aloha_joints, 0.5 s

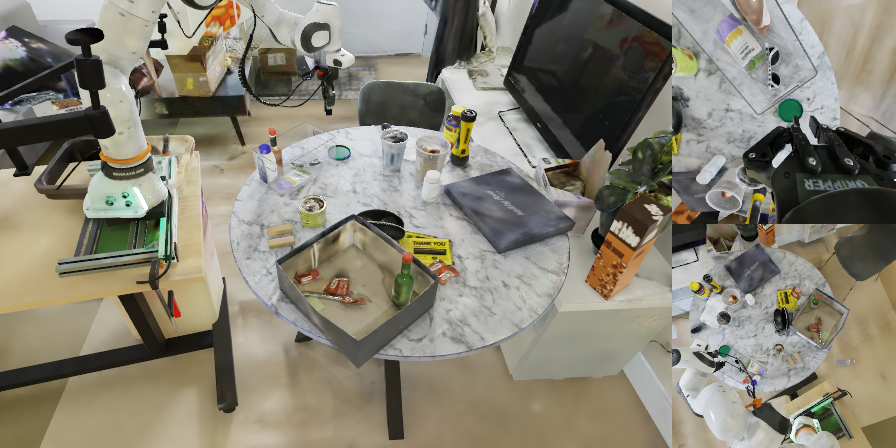R joints 15 33 9 -99 -11 132 32, 608 257 177, -2 -4 -100, 5 100 -4, 24. Camera 307 -1080 907, 17 71 -68, 97 -24 -1
[0.269, 0.583, 0.156, -1.728, -0.186, 2.308, 0.561, 0.28]

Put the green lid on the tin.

[0.282, 0.798, 0.149, -1.555, -0.195, 2.358, 0.526, 0.27]
